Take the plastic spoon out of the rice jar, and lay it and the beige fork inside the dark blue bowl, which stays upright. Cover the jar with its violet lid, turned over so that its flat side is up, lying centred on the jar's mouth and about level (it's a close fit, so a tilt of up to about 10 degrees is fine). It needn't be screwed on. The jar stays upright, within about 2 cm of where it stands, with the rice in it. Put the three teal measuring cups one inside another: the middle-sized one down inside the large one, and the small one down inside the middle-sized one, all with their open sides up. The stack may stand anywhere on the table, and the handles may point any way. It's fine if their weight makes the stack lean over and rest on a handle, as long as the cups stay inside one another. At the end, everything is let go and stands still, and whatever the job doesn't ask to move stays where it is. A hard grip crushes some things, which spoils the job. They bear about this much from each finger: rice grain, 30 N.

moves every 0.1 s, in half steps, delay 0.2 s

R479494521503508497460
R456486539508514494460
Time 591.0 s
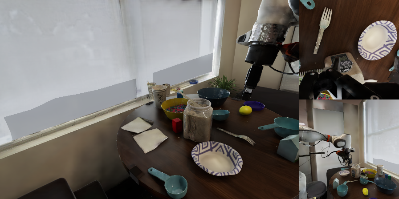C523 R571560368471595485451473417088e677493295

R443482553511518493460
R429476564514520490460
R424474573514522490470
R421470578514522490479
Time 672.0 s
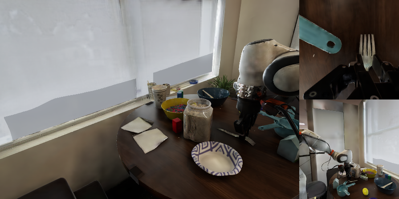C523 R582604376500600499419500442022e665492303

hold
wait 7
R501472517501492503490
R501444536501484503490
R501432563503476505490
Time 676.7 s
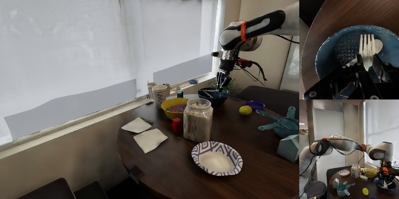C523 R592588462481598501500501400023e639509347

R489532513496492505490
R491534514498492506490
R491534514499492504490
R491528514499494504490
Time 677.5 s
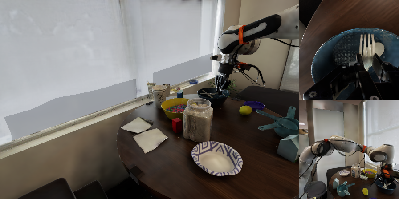C523 R592592462482598499503499400023e638510349

R491518514501496504490
R494516513
R496510511
R496504507
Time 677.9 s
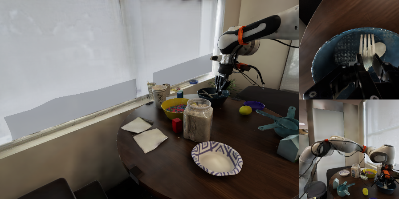C523 R591593463480598499504499400023e638511349

R496498505
R497494503
R499494502
hold
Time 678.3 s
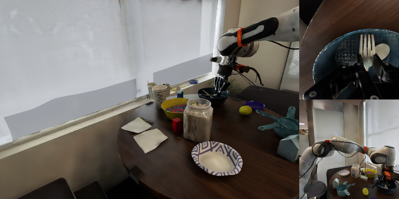C523 R591595464479598499505500400023e638512351

hold
R503502497
R501502496
R501502496
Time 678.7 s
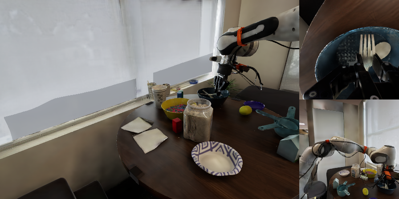C523 R591594464479598499505500400023e638512351

R501500496
R501500496
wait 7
R501498498498500499521
R501498498500500500521
R502498501500500500521
R501498503500500500520
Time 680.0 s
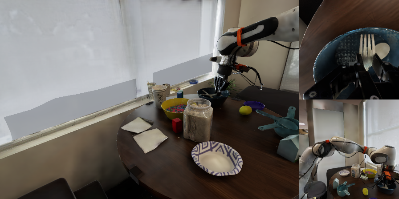C523 R591594464480598498505499400023e637512351

R501498503500500500511
hold
hold
hold
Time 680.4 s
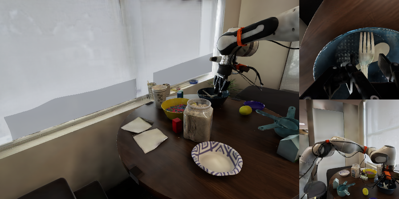C523 R591594464480598498505499400044e638512351

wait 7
R507476498499498508500
R516448495497496516500
R532430485494494532500
R548420473492490544500
R563426461492488550500
R570436451493486554500
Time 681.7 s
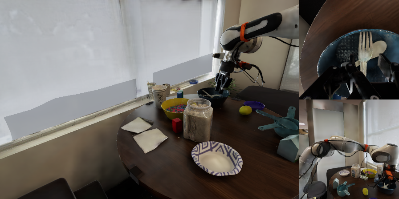C523 R593589464472596496505497400044e641511351

R573456441493486554500
R573470437493488554500
R571486436493488554500
R571494436495488555500
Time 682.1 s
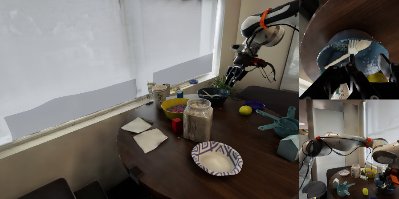C523 R605580461448585489512494401044e650508350

R572504439495488555500
R573510443495490555500
R571516449495490555500
R568524457494490553500
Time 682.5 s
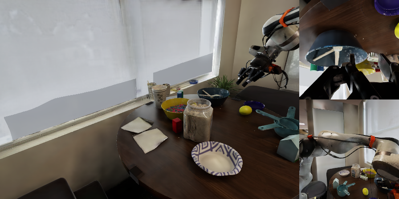C523 R618578454428567482519493402044e658507350

R545524470496494539500
R536526478497494535500
R527522481499494531500
R524518483499494529500
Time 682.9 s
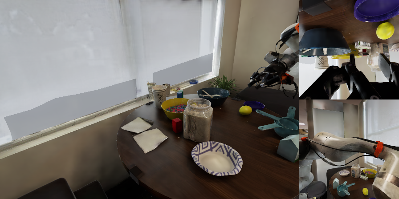C523 R630581447415547476524495403044e665510354

R525514487498496525500
R523512493499496523500
R518510495500496521500
R516510497500496521500
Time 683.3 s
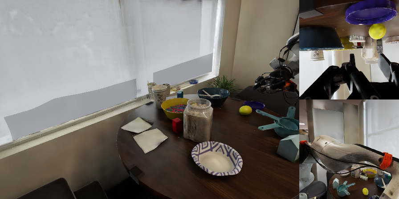C523 R634583444410535473528496404044e669514358

R513510498500496519500
R511510497500498519500
R511510497501498517500
R509508499500498515500
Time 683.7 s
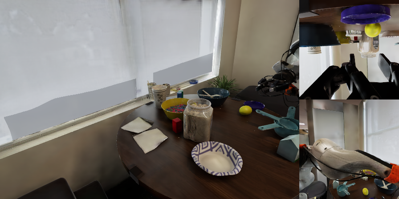C523 R638584443408526471530497405044e672518361

R506506502501498511500
R501504503502500507500
R499502504
R497500503
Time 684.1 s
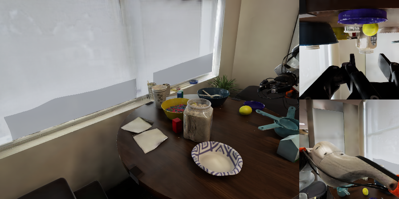C523 R639586442407520469531498405044e673520363

R495498503
R496500501
hold
hold
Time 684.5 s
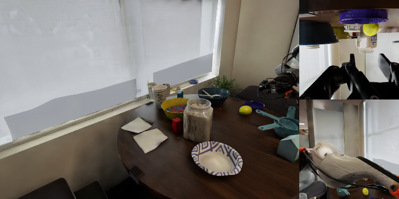C523 R639586443407519470531499405044e674521363

hold
hold
hold
hold
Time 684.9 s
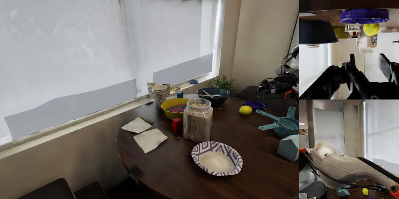C523 R639586443407519470531500405044e674521364

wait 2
R492528498498500506540
R485554493496500511540
R487554496497500510540
R485562495496500511532
R484556497496500511523
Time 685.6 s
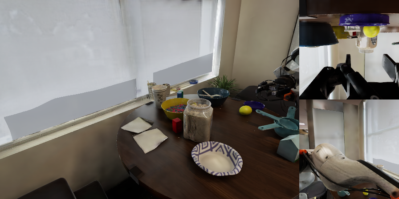C523 R638589442406516469531500405060e674522365

R486548498497500510514
R490534499498500508506
R490526499
R490520499
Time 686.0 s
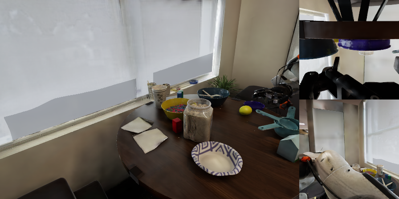C523 R636598441405510469531500405088e674527368

R488516498
R488516498
R485512500
R484510499
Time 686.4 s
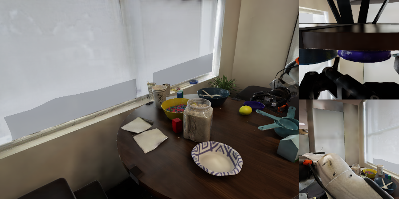C523 R634600440405507469531500405088e674529369

R483510501
R483508501
R484508499
R485508500502502494500
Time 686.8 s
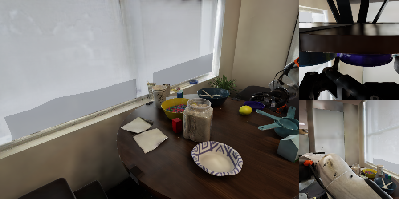C523 R633601440405506468532500405088e674529370

R489506501502502494500
R491504501502502494500
R491504501502502494500
R493504502502502494500
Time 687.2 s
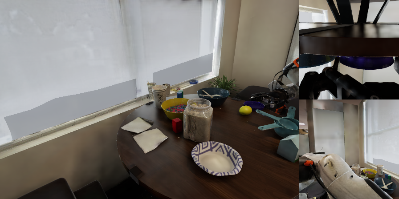C523 R632601440405506468532500405088e674529370

R494502500
R496498499
R499496497
R501498496
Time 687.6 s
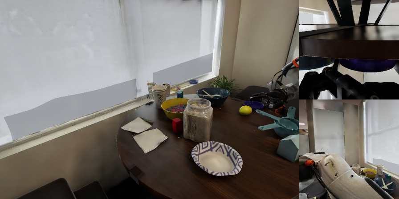C523 R631602440405507469531500405088e673529370

R503500497
R503502497
hold
hold
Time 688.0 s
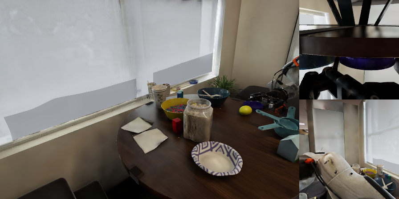C523 R630602440405508469531500405088e673527369

hold
hold
R497500501500500500490
R494500500500500500490
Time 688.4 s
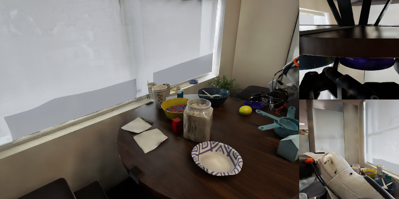C523 R631602440405508469531500405088e673527369

R496500501500500500491
R496500499500500500492
R498500499500500500492
hold
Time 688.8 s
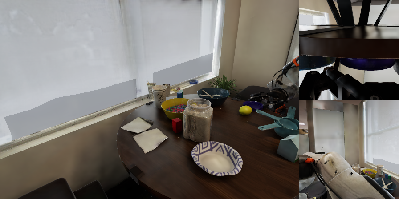C523 R630602439405508469531500405086e673527369

hold
R501460498
R503418497498500499490
R500402494482500492490
R497400489464500487490
R493416481453500483490
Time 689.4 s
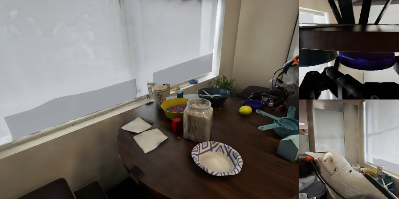C523 R630598440405509469531500405086e672525367

R493434477447500481490
R490446474443498480490
R490452472442498479490
R489454469440496477490
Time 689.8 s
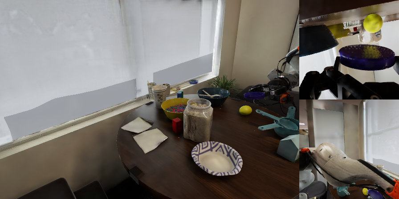C523 R629586439406512469528479406086e671519362

R487454469440496477490
R486454466441496475490
R484456464443496475490
R484456459443496475490
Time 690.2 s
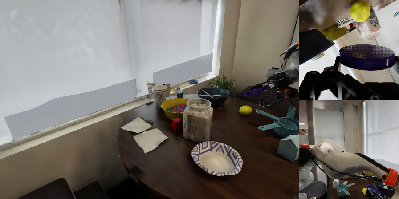C523 R626580437407512466524452416086e669516360

R482458457441494475490
R480460456441494475490
R479464455441494475490
R476466457441494473490
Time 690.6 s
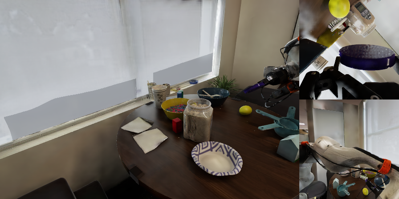C523 R622573434408513463518429432086e667513357

R475466454441494473490
R473468454441494473490
R473468454441496473490
R471470453441496473490
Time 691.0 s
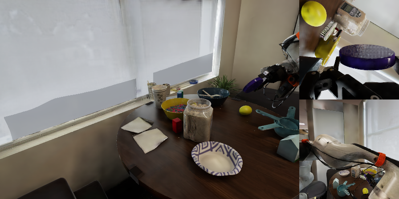C523 R618569430409512460510414451086e665510354

R468470454441496473490
R466472456441496473490
R461472456441496473490
R459474458441496475490
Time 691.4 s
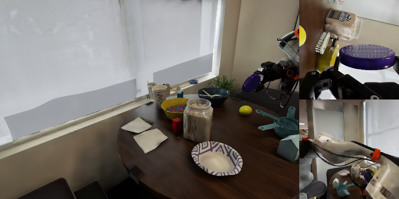C523 R611565425411511455498402479086e663507351

R456474459441498475490
R453474462441500475490
R451474463441500475490
R446476466443502475490
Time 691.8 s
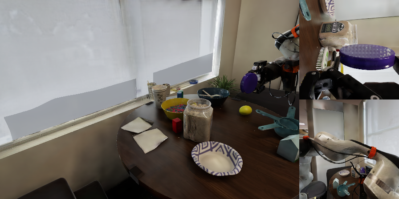C523 R605563419413509451486401505086e661505348

R441478469443502475490
R438480470443502475490
R436480469441502475490
R434482469441502473490
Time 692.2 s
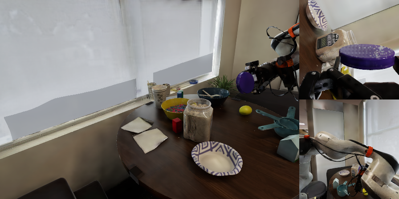C523 R598560414414506449477407528086e659504345

R432484470441502473490
R428486469441502473490
R426486468441502473490
R424490468441502473490
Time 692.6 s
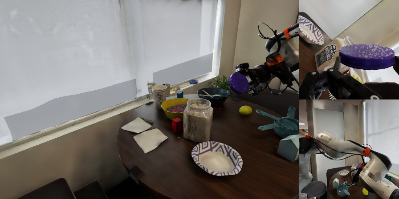C523 R587559409415502448465423554086e657502342

R422490469441502475490
R420492468441502475490
R417494470441500473490
R414496468443500474490
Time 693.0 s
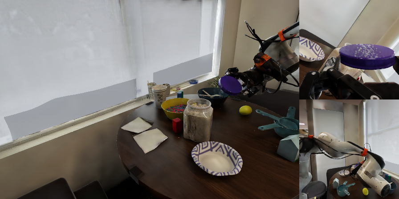C523 R576559404415498448457445572086e654501339

R409498469443500474490
R433496479458500480490
R435498479459500483490
R438498482459502483490
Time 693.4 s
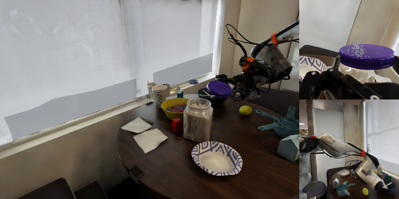C523 R563560398414495449452470583086e652500338

R440498485459502483490
R442500484469500486490
R450500484476500488490
R459498489482500492490
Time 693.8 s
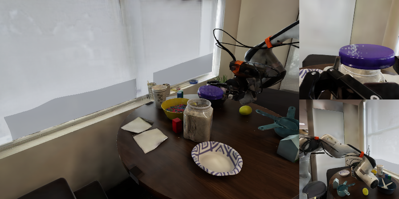C523 R554562395414492450451487586086e649500337

R466498494485500493490
R471496497487500496490
R473496498489500496490
R475496498489500496490
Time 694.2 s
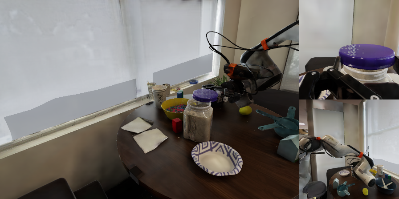C523 R548563392414492450451494587086e648500336

R473496500489500496490
R473496500489500496490
R479494502490500497490
R482494505490500497490
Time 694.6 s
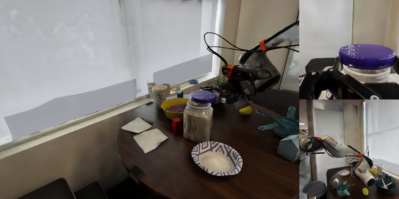C523 R546564391413492451451496587086e647500336

R487494506490500497490
R489492507490500497490
R489492507492500498490
R489492507492500498490
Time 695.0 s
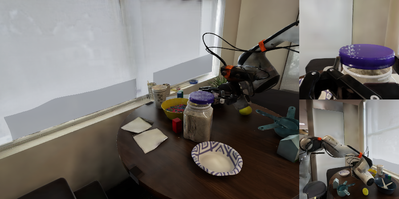C523 R545564390413492451451497587086e647500336

R491492508494500498490
R494494506
R498494508
R499496508
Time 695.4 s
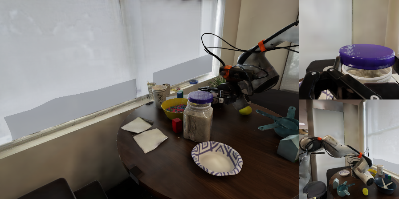C523 R544563390413491451451500587086e647500336

R502498507
R503502505
R501504503
R500504500
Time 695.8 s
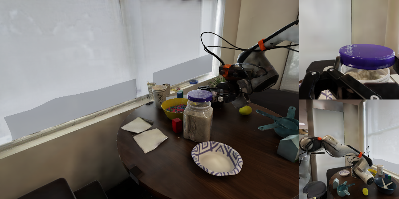C523 R543562391413491452451500587086e647500336

R499504497
R499504497
hold
hold
hold
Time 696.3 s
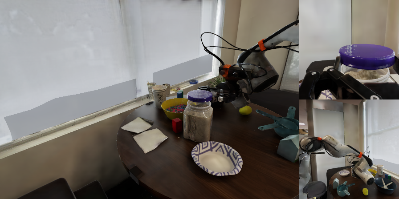C523 R543563391413491452451501587086e647500336

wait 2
R501508498
R499516497
R499516497
R497518497
R497518495
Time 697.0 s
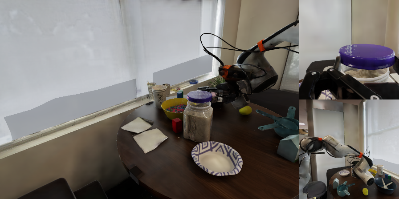C523 R543564391413491452451501587086e647501337

R495518494
R494516494
R494514494
R495514496
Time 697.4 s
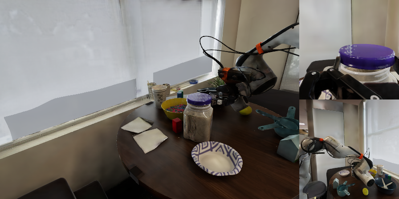C523 R543566391413491451451502587086e646501338

R497512497
R499510497
R499508497
R499504497
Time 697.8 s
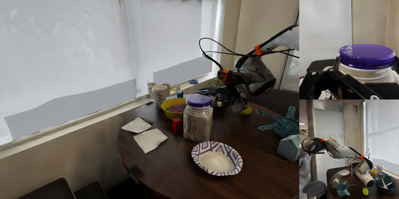C523 R543568390413491451451502587086e645502339

R499504497
R499502497
R499502497
R499502497
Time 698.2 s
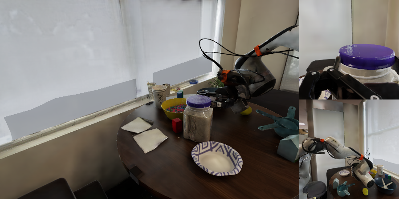C523 R543568390413491451451501587086e645502339

R499502497
R499502497
R499502497501500498514
hold
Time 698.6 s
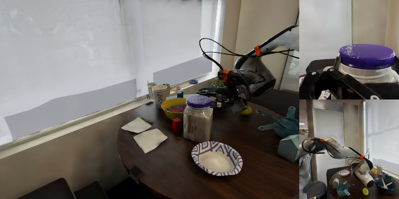C523 R543568390413491451451500587086e645502339

hold
hold
hold
hold
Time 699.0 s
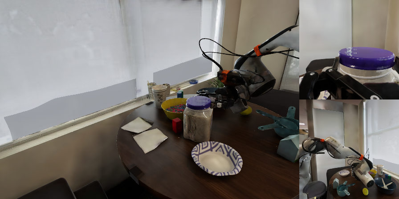C523 R542568390413491451451500587088e645502339

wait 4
R511500506
R520500510
R534490517
R544482520
R546474519
R538472512
